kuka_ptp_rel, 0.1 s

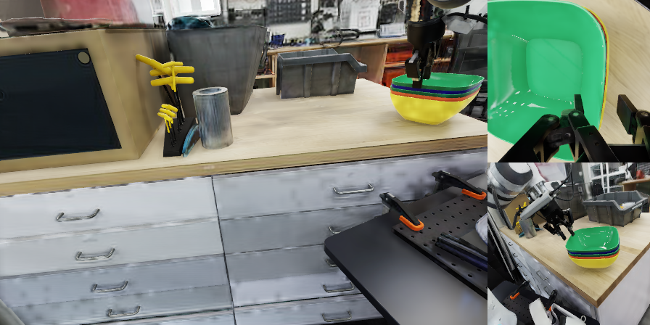R joints -13 -31 -3 -162 -31 138 -8, 352 -154 136, 9 -36 -93, -21 91 -37, 40. Camera -96 566 300, 82 -33 -47, -41 -91 -8

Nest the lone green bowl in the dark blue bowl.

PTP_REL {A1 0.97, A2 -1.66, A3 0.42, A4 1.25, A5 1.13, A6 -3.01, A7 -0.41}
GRIP(80.9)
